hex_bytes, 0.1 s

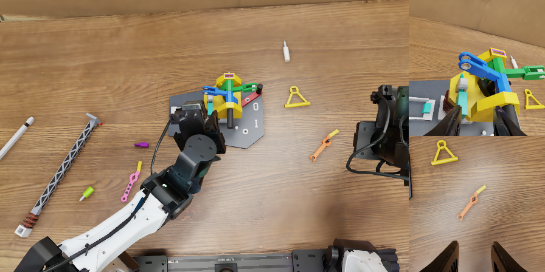R 302 663 224, 4 89 44, 100 0 -10, 28. L -17 722 296, 20 37 91, 94 -33 -7, 28. Camera 900, -3 94 33, 100 4 0

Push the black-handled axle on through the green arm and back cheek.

800800800800800800B4583284C8007E38747F5B54
